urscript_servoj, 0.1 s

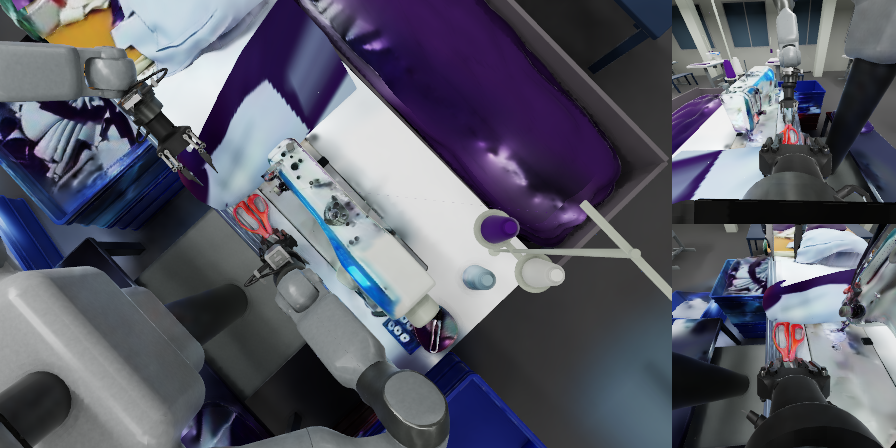R joints 15 57 -105 105 62 -14 4, 287 29 12, 3 53 -85, 100 -5 0, 32. L joints 0 -12 75 -95 -41 -27 48, 286 208 147, -4 -86 -51, -100 4 0, 45. Camera 390 -113 1280, 3 4 -100, 73 -69 0
servoj([0.2560, 0.9922, -1.8312, 1.8407, 1.0840, -0.2465, 0.0776]) # right
rq_move(165) # right
servoj([0.0059, -0.2125, 1.3135, -1.6548, -0.7145, -0.4754, 0.8301]) # left
rq_move(128) # left

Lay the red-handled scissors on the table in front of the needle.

servoj([0.2494, 0.9959, -1.8328, 1.8339, 1.0810, -0.2422, 0.0769]) # right
rq_move(255) # right
servoj([0.0055, -0.2115, 1.3129, -1.6566, -0.7141, -0.4762, 0.8294]) # left
rq_move(125) # left
